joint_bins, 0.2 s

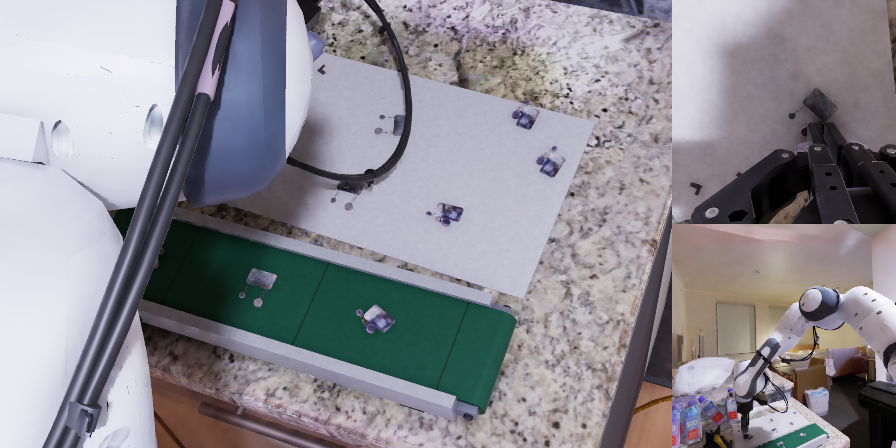R joints -7 40 17 -106 -17 143 -37, 621 106 20, -2 0 -100, -84 54 2, 8. Camera 9 -204 863, 51 19 -84, 10 -98 -16

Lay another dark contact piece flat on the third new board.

128 127 128 127 128 129 128 0
